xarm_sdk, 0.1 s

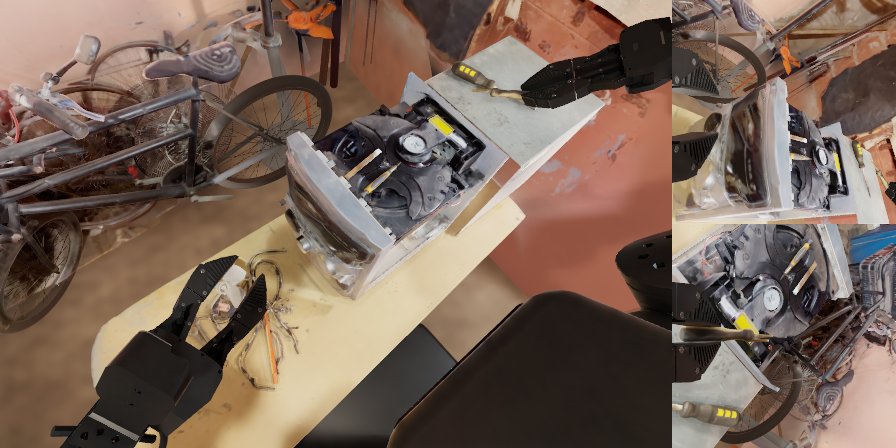R 310 -488 392, 61 47 -64, 68 -73 12, 14. L 336 77 408, 49 -70 -52, -86 -32 -39, 36. Camera 172 54 816, 33 -26 -91, -62 -78 0
right.set_servo_cartesian([309.8, -488.0, 391.9, 169.7, -49.5, 50.9])
right.set_gripper_position(111)
left.set_servo_cartesian([335.5, 76.7, 408.2, -142.9, -49.6, -99.9])
left.set_gripper_position(281)

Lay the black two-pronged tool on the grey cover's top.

right.set_servo_cartesian([295.6, -510.9, 363.4, 181.1, -51.3, 27.6])
right.set_gripper_position(0)
left.set_servo_cartesian([335.4, 76.6, 408.3, -143.0, -49.7, -99.8])
left.set_gripper_position(282)
